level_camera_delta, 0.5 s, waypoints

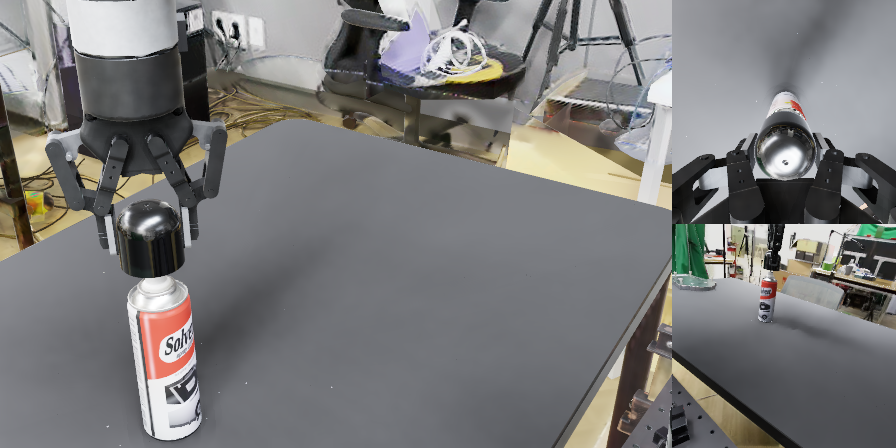R -152 332 608, 0 100 0, 98 0 21, 48. Camera 535, 0 47 88, 100 0 0

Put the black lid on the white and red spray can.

R501534498500500500460
